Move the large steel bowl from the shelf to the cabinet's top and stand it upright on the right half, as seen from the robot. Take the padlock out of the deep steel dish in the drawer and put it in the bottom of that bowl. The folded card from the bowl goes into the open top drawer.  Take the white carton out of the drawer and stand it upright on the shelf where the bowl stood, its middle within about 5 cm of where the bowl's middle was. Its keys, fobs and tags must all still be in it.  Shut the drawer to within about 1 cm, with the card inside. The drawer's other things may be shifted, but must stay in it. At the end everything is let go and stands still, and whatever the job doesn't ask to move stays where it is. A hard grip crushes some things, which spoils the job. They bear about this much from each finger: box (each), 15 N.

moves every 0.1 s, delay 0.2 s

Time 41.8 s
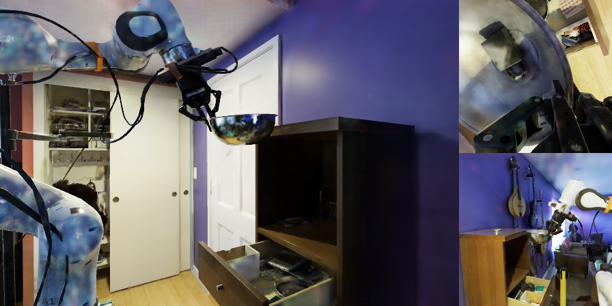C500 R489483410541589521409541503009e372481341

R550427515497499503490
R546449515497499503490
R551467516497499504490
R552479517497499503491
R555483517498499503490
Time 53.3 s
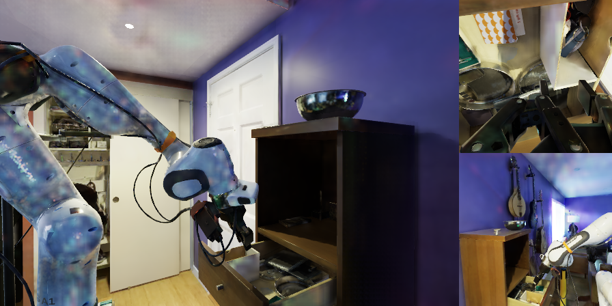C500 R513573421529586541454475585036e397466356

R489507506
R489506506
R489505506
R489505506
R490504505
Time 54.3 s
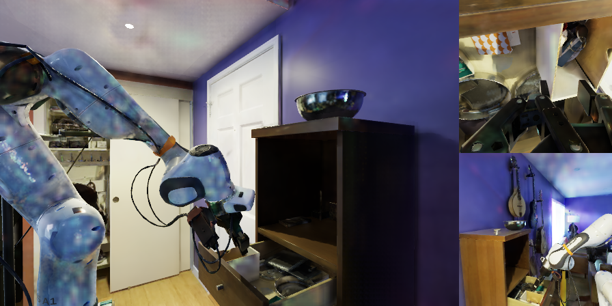C500 R510576422529586543453474584036e398466355

hold
hold
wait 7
R503513500
R504522500
R505522500
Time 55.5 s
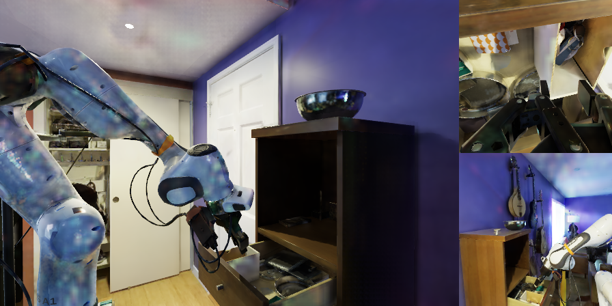C500 R509576422529585543453473584036e398466354

R505524500
R505521500499501499500
R504519500
R503514500
R503511500
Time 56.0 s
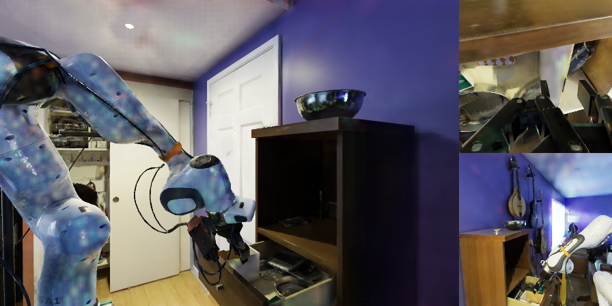C500 R510583422529585543453473584036e405465356

R503509500
R503509500
R502509500
R502509501
R502508501
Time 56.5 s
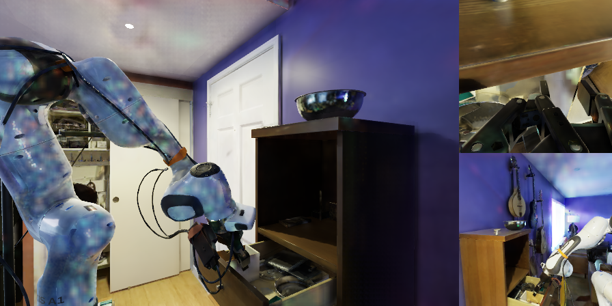C500 R511588422529586543453473584036e410465356

R502505501
R502502500
R502500500
R502499500
R502498501500501498471
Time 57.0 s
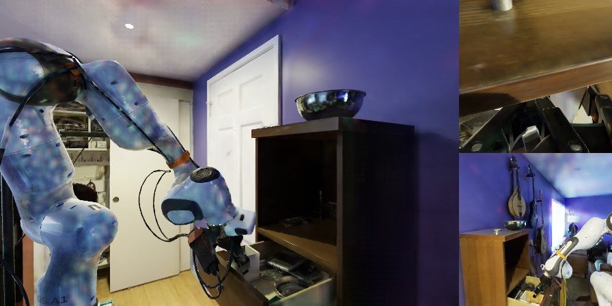C500 R510591422528586543453473584036e413465357

R502498501500501498471
R501499501500500499474
R501500500500500499483
R501500499500501500492
hold
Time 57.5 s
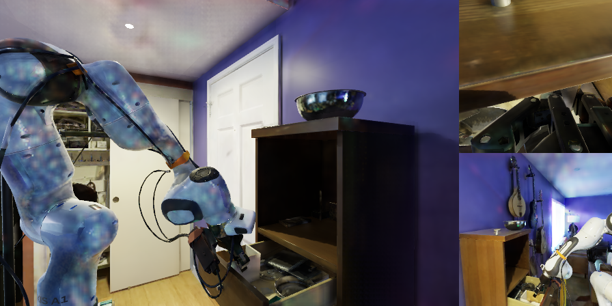C500 R511590422530585543453474584011e414465357

hold
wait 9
R500494500
R500489500
R502478500
R504468502
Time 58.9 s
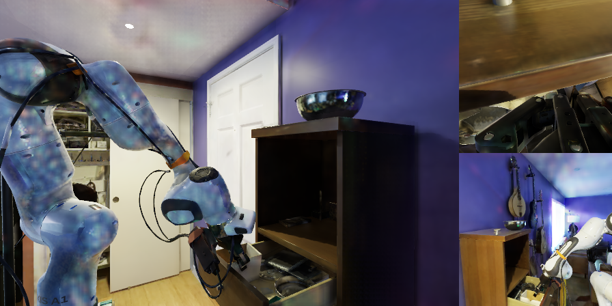C500 R511590422530585542454474585007e413465357

R508454504
R512441506
R516429507
R517423506
R515426505
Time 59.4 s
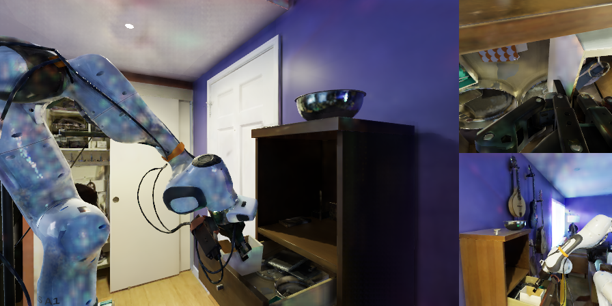C500 R513580422530586541455475585007e405465358

R512432503
R507453501
R504471499
R501485498
R500491498
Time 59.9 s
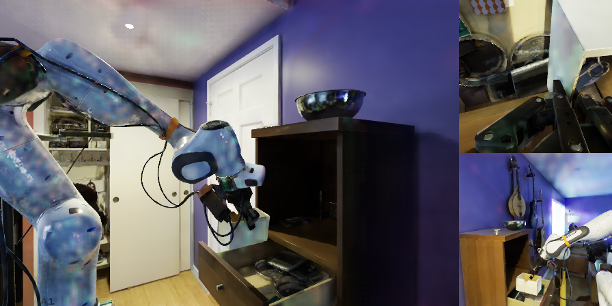C500 R518559424530584544454473584007e395466357

R500492498
R500492498
R501492499
R501493500
R500495500
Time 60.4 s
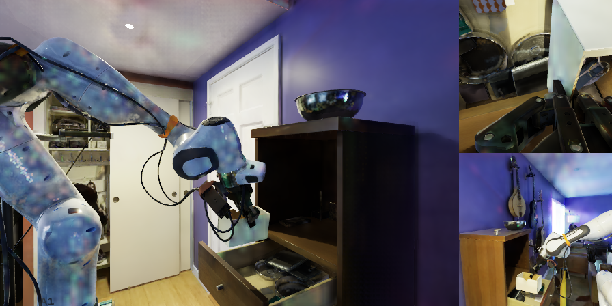C500 R518558424530585543454474585007e394466357

R500498500
hold
hold
hold
R512495502500504499500
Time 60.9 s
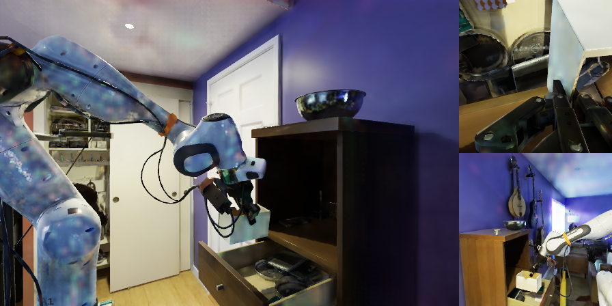C500 R518556424530585542454474585007e394466357

R525489505501509499500
R539487509500511498500
R550490512499512497500
R549496512498510497500
R552504514497508497500
R554508516497506497500
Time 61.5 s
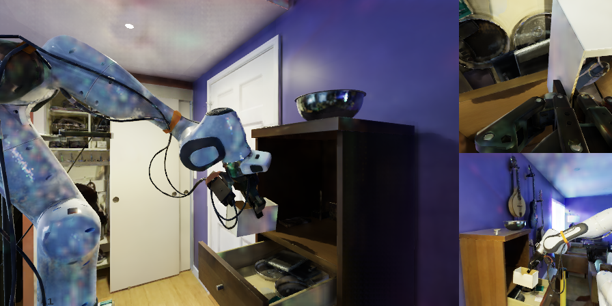C500 R525551426535584541461473588007e397465360

R551509516498505497500
R553510519498504497500
R555510520499504497500
R551509519499503497500
R553510519499503497500
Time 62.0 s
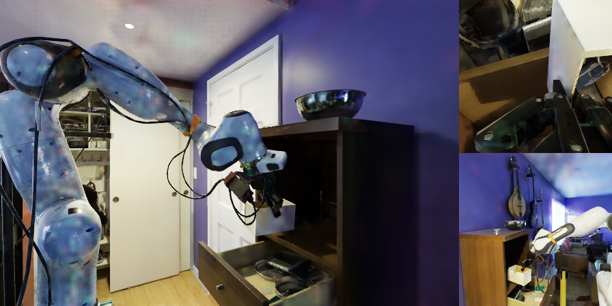C500 R540552429539585535466478592007e409462371

R552510517499503497500
R550509516499502497500
R539508512499501497500
R535508510499501497500
R530508509499500497500
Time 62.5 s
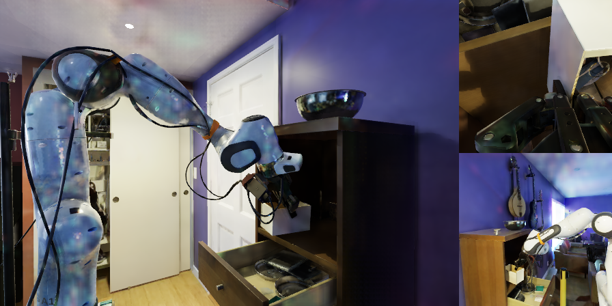C500 R554554435541585532470480593007e421463381

R527508508
R523509507
R520511507499499498500
R517511506
R516511506498499499500
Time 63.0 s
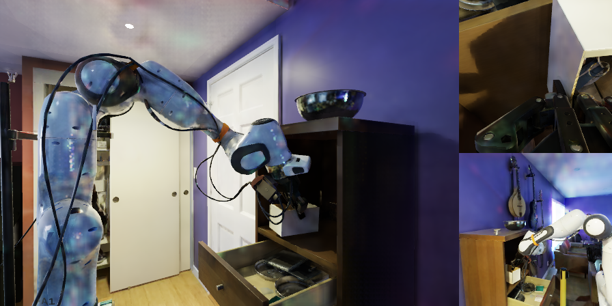C500 R561555437542586530472481594007e427465387

R515511506
R514511506
R512510505499499500500
R510508504
R508506503
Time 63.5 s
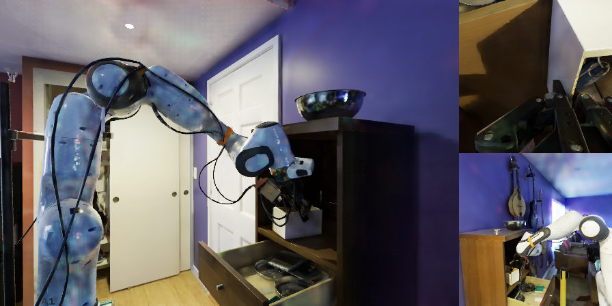C500 R564558438542586528471483594007e431466390

R507505503
R506504502
R505504502500499499519
R503503501500498499519
R502503500500499499516
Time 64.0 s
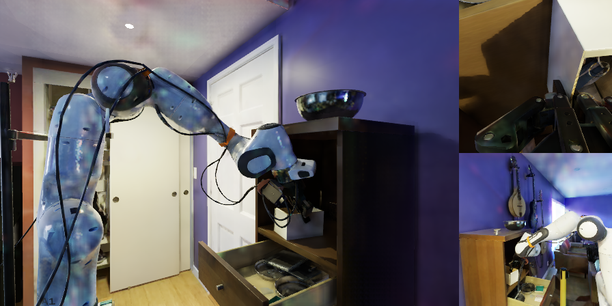C500 R566559439542587528472483594008e432467391

R500504498499499500507
R500504498
R499503499
R499502500
hold
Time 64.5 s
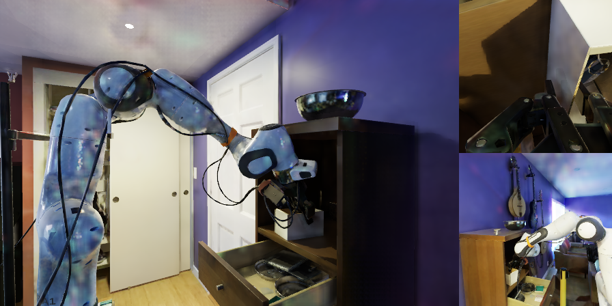C500 R567559439542586529471483594026e433467392

hold
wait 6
R492488493
R485476486
R474470480500499500500
R461468475501497501500
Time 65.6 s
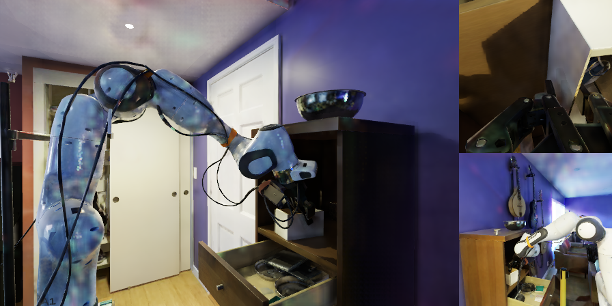C500 R567559439542586528470484594026e432467391

R451471473502496503500
R457480479502497503500
R454489477502495503500
R451496476501492503500
R447501474499489503500
